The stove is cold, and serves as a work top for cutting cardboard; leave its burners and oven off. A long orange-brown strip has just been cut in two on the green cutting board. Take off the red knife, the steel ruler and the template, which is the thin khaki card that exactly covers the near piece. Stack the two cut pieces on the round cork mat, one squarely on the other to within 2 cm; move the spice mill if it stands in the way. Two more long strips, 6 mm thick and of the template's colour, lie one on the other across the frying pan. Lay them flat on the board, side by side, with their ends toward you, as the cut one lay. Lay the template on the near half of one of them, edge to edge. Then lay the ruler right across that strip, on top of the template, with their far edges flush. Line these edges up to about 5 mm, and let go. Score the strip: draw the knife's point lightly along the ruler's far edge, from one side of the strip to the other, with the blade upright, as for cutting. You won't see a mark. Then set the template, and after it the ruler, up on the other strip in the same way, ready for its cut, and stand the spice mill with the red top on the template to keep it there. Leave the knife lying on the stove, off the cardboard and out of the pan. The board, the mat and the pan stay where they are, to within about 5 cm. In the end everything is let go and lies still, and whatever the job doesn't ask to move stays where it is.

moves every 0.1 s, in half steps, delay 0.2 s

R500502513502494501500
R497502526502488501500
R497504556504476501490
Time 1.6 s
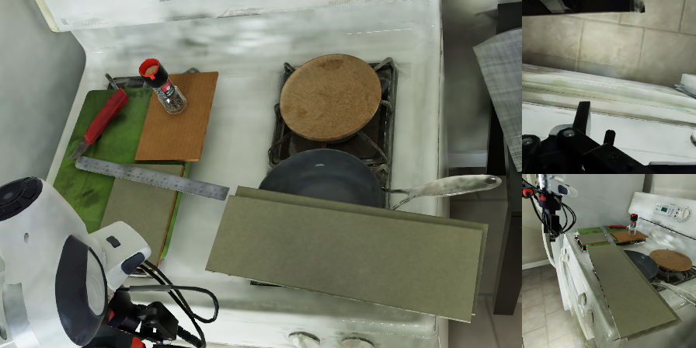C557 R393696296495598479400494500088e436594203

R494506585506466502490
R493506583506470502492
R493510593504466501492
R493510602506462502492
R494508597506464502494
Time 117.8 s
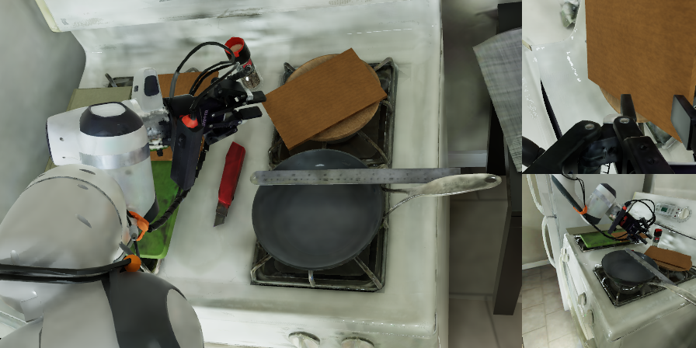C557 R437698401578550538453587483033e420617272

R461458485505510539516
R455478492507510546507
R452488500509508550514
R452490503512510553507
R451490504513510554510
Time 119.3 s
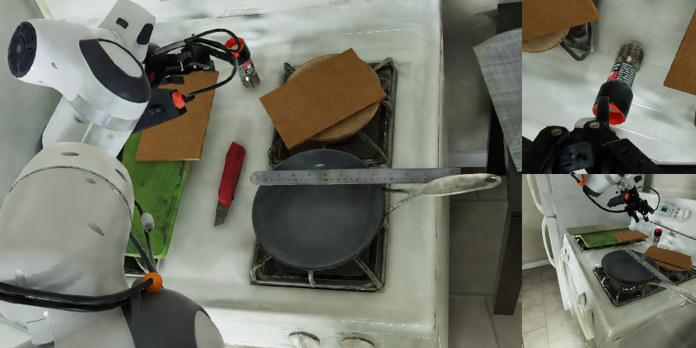C557 R412689413528583548404527509064e427613269

R450552583505506529500
R459538565503506522500
R463534560504506521500
R464528556504506521500
R465524551504504521500
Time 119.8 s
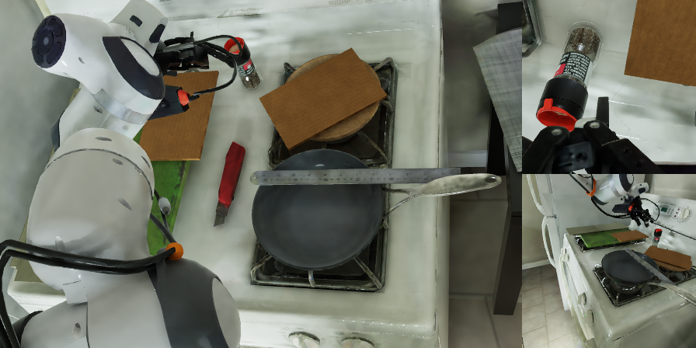C557 R405698425519584551402515512064e426623279

R468522546502504520500
R473520540501504518500
R477516533500504516500
R479512527500502516500
R480510522500502513500
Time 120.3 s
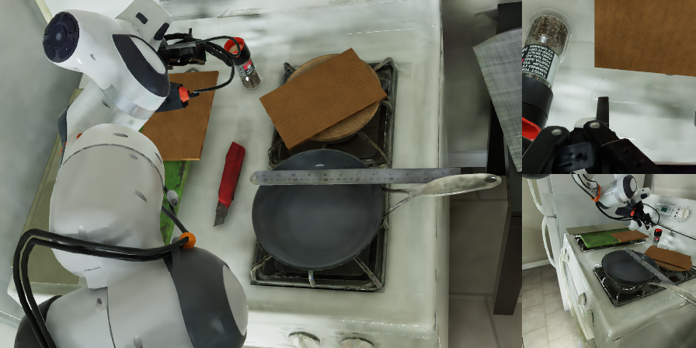C557 R401702432514584553401508514064e425630285

R482508519500502513500
R482508519500502513500
R482510519500502513500
R485508516500502513500
R487506510499502512500
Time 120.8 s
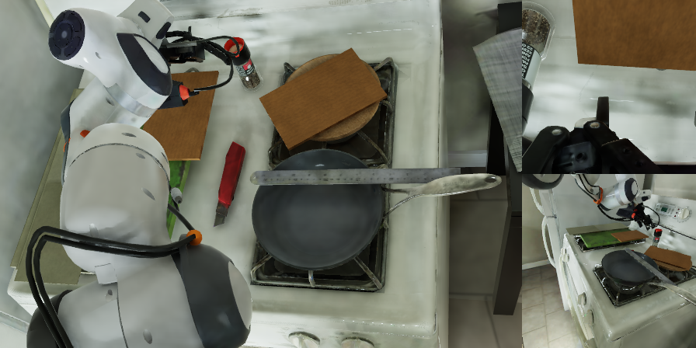C557 R399704436512583554401505514064e425635287

R489502507497502510500
R490500503498502509500
R492500501498502509500
R493500499497502508500
R496500499497502508500
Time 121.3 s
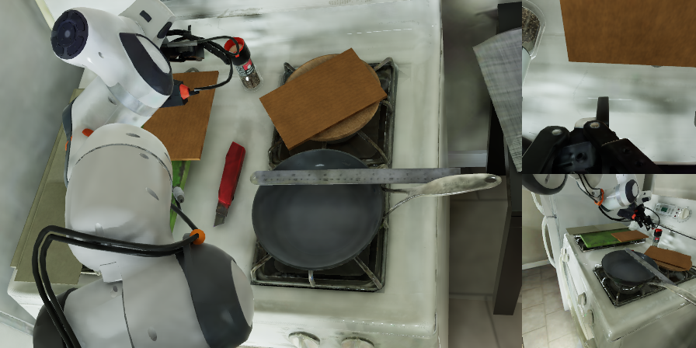C557 R398704437510583554401502515064e425637288

hold
hold
R500502497
R498502496
R498500496
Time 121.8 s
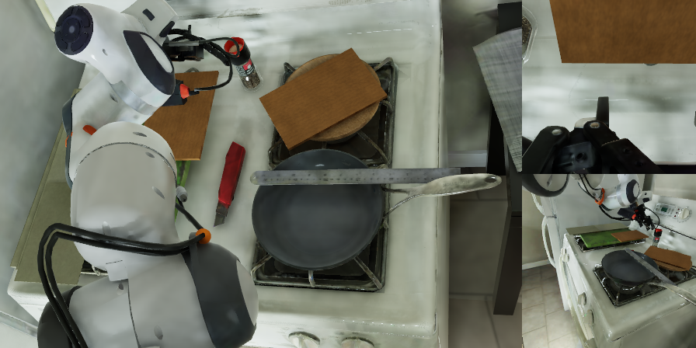C557 R398704437508584554401499516064e426637289

hold
hold
hold
hold
hold
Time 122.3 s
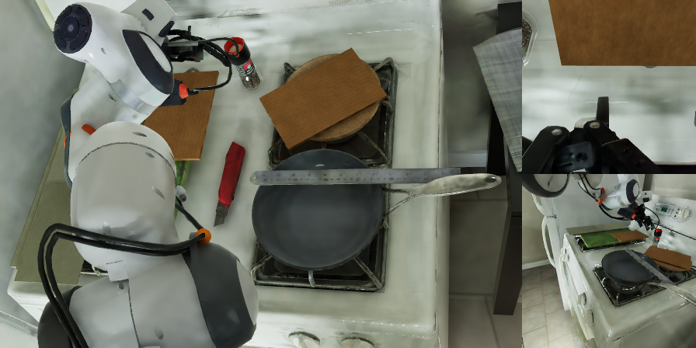C557 R398704437508584553401500516064e426637289

R500506500
R502512501
R502522504
R502528504
R502528507
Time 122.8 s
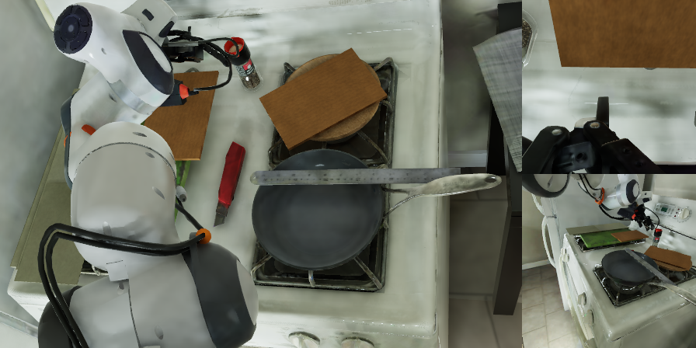C557 R398706437508585552401500516064e426638289

R503522510
R503516510
R501514511506498499500
R501514511506498499500
R501512511506498499500
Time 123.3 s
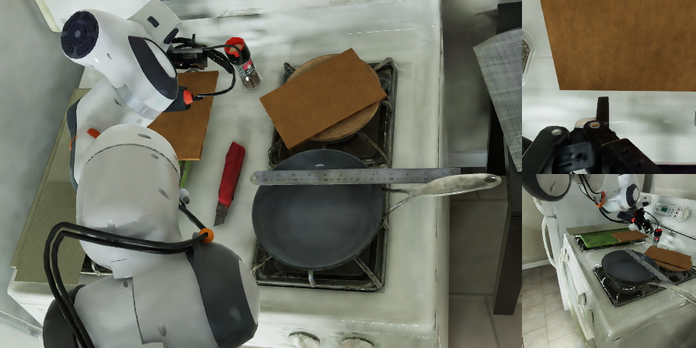C557 R398710436508586551401500516064e425639290

R503510512506498499500
R503506512508498499500
R503504512508498499500
R503502510508500499500
R504502508506500499500
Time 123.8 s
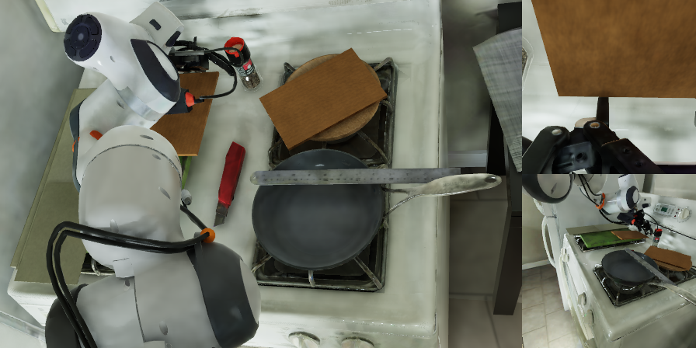C557 R398712437508586551401500515064e425640290

R504502508506500499500
R504500508506500499500
R504500508
R502500504
hold
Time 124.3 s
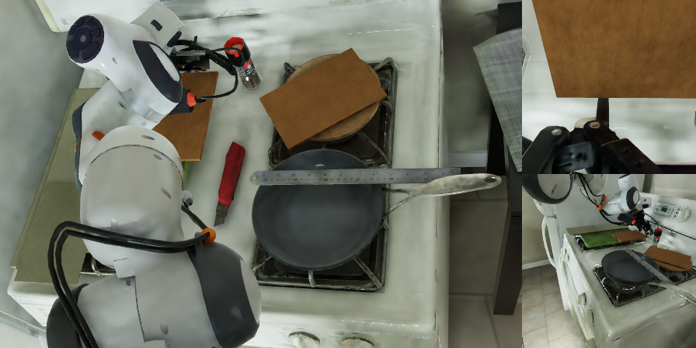C557 R398712438508585552401500515064e425641291

hold
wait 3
R501500496
R501500493
R500500487
R499498479
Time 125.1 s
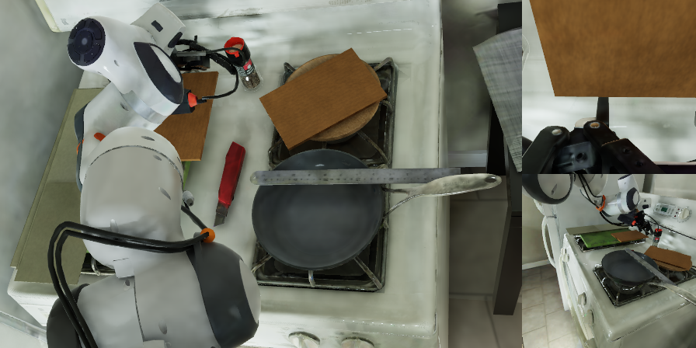C557 R398713438508584553401500515064e425640290

R498496473
R499494466
R499492463
R499494459496500499500
R499496459493500499500
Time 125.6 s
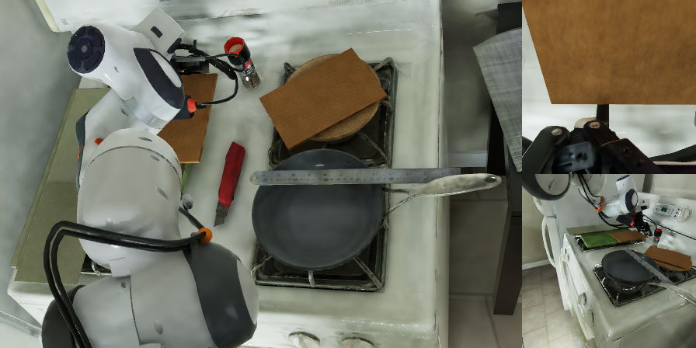C557 R397713436507584554401499515064e425638289

R498496458490500500500
R498496458490500500500
R496498453487500500500
R493500451486502502500
R491500447483502502500
